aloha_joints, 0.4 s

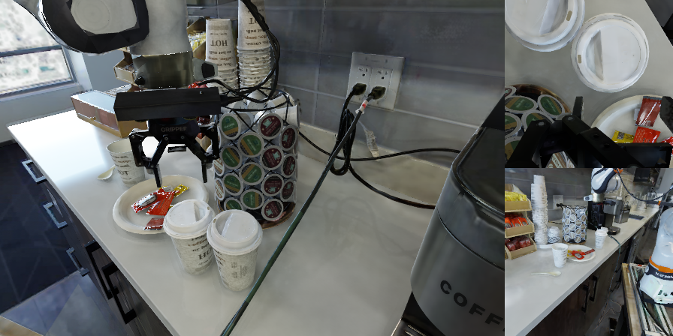R joints -2 -7 -37 -137 -10 130 -66, 355 -315 164, -7 -4 -100, -54 84 1, 77. Camera 2 -615 456, 78 35 -52, 40 -92 -3
[-0.042, -0.123, -0.648, -2.388, -0.181, 2.274, -1.149, 0.86]

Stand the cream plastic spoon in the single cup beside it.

[0.014, -0.173, -0.528, -2.414, -0.214, 2.191, -0.903, 0.68]
